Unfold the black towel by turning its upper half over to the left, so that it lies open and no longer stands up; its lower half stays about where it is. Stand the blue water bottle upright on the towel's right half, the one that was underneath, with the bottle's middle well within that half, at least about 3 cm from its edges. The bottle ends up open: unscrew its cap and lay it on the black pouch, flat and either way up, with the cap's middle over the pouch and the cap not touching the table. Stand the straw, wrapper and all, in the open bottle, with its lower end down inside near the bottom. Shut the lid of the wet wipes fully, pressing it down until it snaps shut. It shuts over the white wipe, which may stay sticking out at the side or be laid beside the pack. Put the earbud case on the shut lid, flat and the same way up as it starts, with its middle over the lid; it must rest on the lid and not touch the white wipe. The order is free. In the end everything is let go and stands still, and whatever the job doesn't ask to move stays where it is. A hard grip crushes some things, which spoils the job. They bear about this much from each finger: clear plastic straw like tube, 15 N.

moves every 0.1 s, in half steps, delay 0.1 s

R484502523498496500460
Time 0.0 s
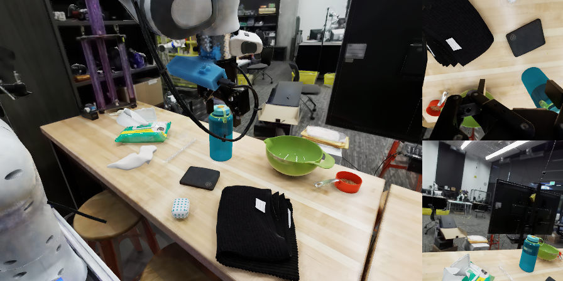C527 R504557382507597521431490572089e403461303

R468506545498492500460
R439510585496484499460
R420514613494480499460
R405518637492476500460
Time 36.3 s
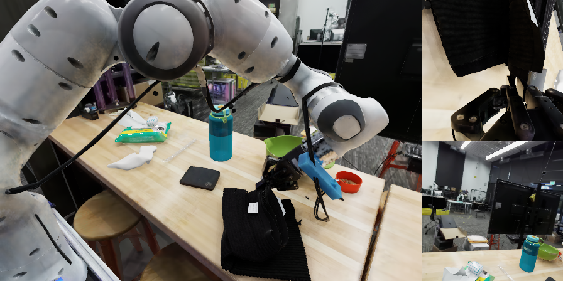C527 R530607375430571510430430510011e476504341

R504500499
hold
hold
hold
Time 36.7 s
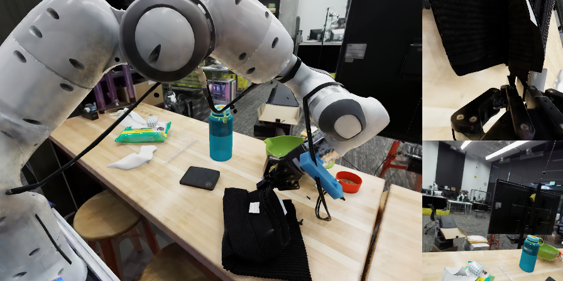C527 R531607375431571510429430510011e477504341

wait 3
R504478499499504484490
R510454500496506470490
R504426499494506456490
R488402500492506447490
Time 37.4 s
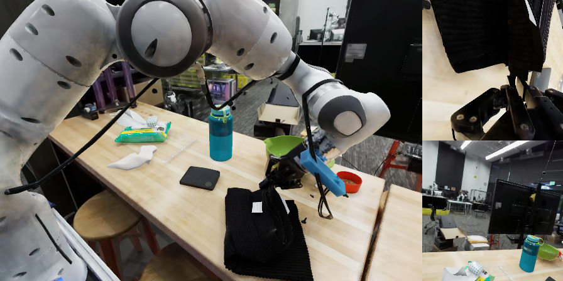C527 R533606375435576509425435512011e474501340

R457396500491504443490
R430400497492504440490
R401418495492502440490
R382436492493502442490
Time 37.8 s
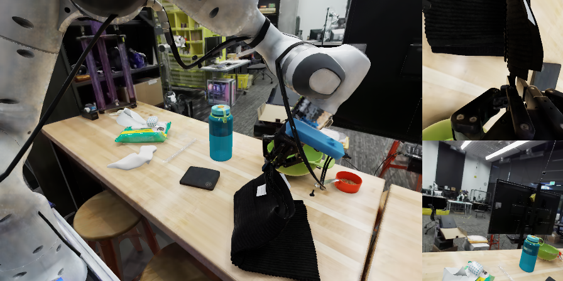C527 R534592378458591505411458515011e458482339

R370458493495502444490
R366474492495502444490
R366492492497502445490
R367504496497502445490
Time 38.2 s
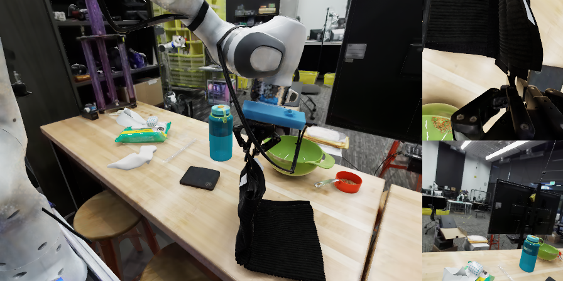C527 R520585380484599499403485517011e435466333

R371516497499500445490
R376524500499500445490
R382534499501500451490
R388540500501500455490
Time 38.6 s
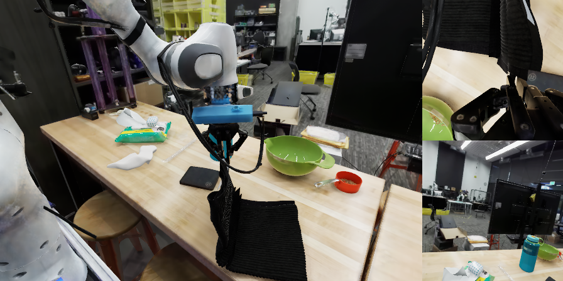C527 R504589382511599494402512516011e418461325

R410538497504500469490
R430534495506502478490
R460518492508502488490
R482506491509502492490
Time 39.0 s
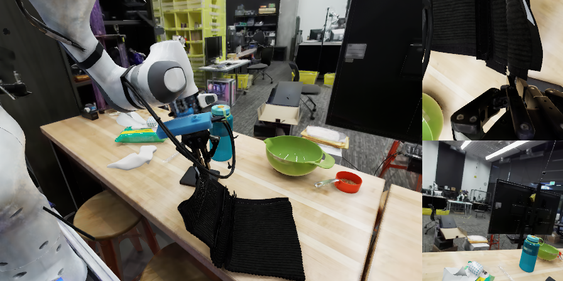C527 R491595383526596492405527515011e411460322

R492498491507502495524
R496494493507500495524
R495494493506500497524
R495496493506500497513
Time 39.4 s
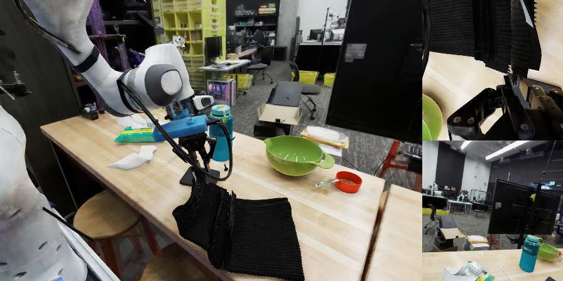C527 R490596383527596493405528516027e410460322

R493496493
R495498495
R497498496
hold
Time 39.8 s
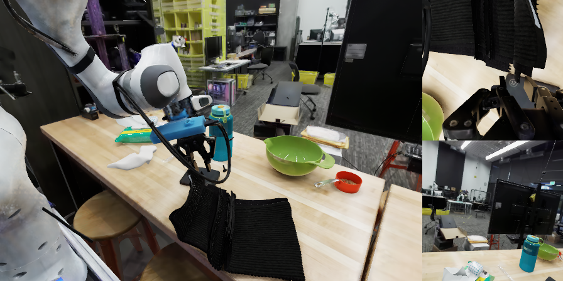C527 R489595382528596495406529517035e408460321

hold
hold
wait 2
R489502488503500514500
R477502476505500527500
